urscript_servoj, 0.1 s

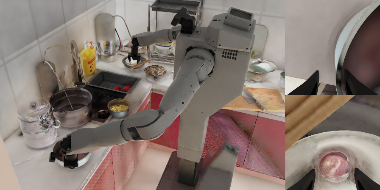R joints -64 -56 81 54 10 30 66, 666 -535 247, 4 12 -99, 88 46 9, 57. L joints 69 85 -96 -78 130 52 -14, 496 649 280, 23 -21 -95, 46 -84 30, 36. Camera -241 1476 1434, 31 -76 -56, -93 -38 0
servoj([-1.1122, -0.9855, 1.4083, 0.9466, 0.1730, 0.5251, 1.1447]) # right
rq_move(93) # right
servoj([1.2021, 1.4861, -1.6693, -1.3570, 2.2672, 0.9057, -0.2506]) # left
rq_move(152) # left

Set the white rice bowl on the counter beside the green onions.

rq_move(90) # right
servoj([1.2033, 1.4873, -1.6681, -1.3583, 2.2667, 0.9030, -0.2439]) # left
rq_move(149) # left
